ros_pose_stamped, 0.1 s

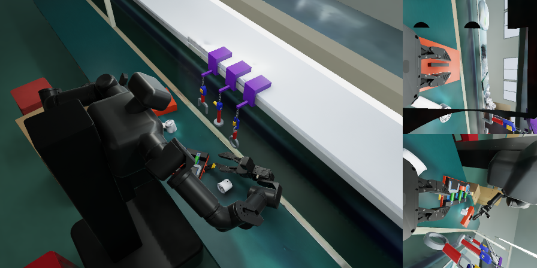R 314 -136 115, -35 88 -32, 83 45 32, 39. L 268 472 103, 87 -17 -45, -19 -98 -1, 39. Camera -234 -789 1292, 37 54 -76, 82 -57 -1
right_pose: {position: {x: 0.3135, y: -0.1359, z: 0.1150}, orientation: {x: -0.331, y: -0.741, z: -0.406, w: 0.419}}
right_gripper: {position: 0.0388}
left_pose: {position: {x: 0.2680, y: 0.4719, z: 0.1030}, orientation: {x: 0.848, y: -0.085, z: 0.520, w: 0.047}}
left_gripper: {position: 0.0387}

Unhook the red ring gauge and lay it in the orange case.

right_pose: {position: {x: 0.3148, y: -0.1427, z: 0.1170}, orientation: {x: -0.316, y: -0.711, z: -0.508, w: 0.370}}
right_gripper: {position: 0.0395}
left_pose: {position: {x: 0.2750, y: 0.4163, z: 0.1297}, orientation: {x: 0.830, y: -0.154, z: 0.534, w: 0.057}}
left_gripper: {position: 0.0333}
